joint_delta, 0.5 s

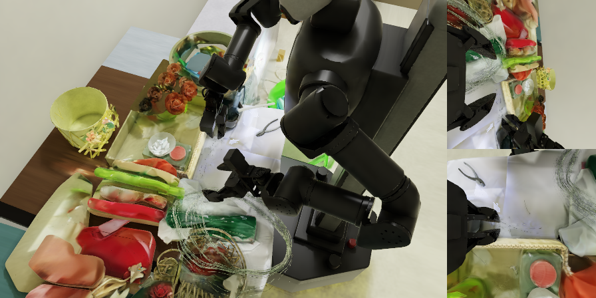R joints -63 -16 100 -96 -28 69 29, 335 -12 52, -1 6 -100, 99 11 0, 18. L joints 60 13 5 -143 10 25 1, 263 233 173, 80 -11 -59, -15 -99 -1, 92. Camera 14 756 1264, 19 -50 -84, -94 -35 0

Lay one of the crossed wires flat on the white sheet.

R512527519571514483505501
